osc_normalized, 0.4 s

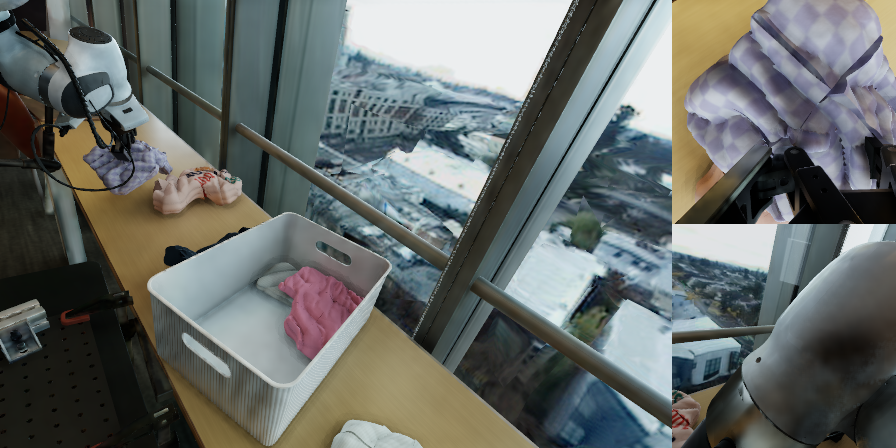R 443 599 143, 20 41 -89, 34 82 46, 41. Camera 304 -414 552, 61 63 -49, 78 -58 22

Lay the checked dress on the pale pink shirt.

[-0.002, 0.001, 0.002, 0.000, 0.000, 0.000, 0.96]
